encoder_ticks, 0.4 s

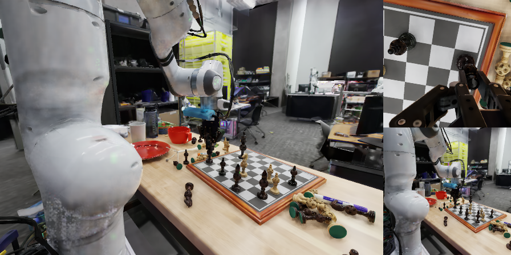R joints 7 0 12 -131 0 133 18, 485 170 94, -2 -1 -100, -2 100 -1, 16. Camera -32 -309 361, 63 73 -25, 75 -66 -1
2131,2053,2183,554,2050,3559,2252,16

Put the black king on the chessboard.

2131,2059,2182,540,2048,3585,2257,0
